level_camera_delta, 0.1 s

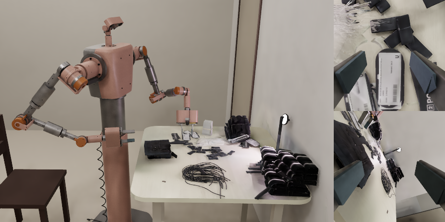R -205 775 1686, 98 0 18, 7 -92 -39, 70. L 137 869 1930, -1 91 -42, -100 0 1, 60. Camera 917, 0 34 94, 100 0 0

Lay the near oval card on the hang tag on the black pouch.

R500500500500500500501 L500501500500500500501
